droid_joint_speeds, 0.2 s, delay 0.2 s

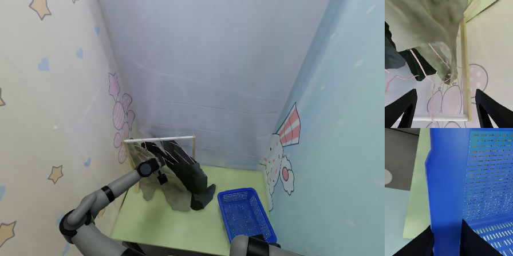R joints -26 97 -78 -125 -26 15 -16, 219 -331 110, 23 6 -97, 94 22 24, 18. L joints -84 63 -73 -110 -38 -4 -74, 496 249 435, 45 36 -82, -64 77 0, 64. Camera -75 -13 1319, 70 5 -71, 6 -100 -1

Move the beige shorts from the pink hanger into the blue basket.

[0.03, 0.10, 0.02, 0.16, -0.62, -0.55, 0.13, 1.00, 0.05, -0.18, 0.04, 0.15, -0.01, 0.13, -0.11, 0.35]
